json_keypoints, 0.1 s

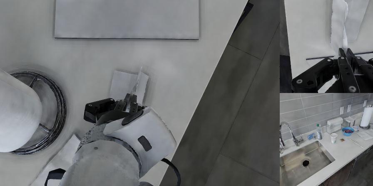R 657 539 89, 52 15 -84, -28 96 0, 8. Camera 575 477 750, 16 8 -98, 49 -87 0
{"arm": {"points": [593.8, 521.3, 189.9, 660.6, 525.9, 89.4, 652.9, 553.0, 89.4]}}

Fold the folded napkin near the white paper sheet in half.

{"arm": {"points": [599.6, 543.1, 174.8, 661.3, 554.1, 72.0, 654.5, 572.9, 71.8]}}
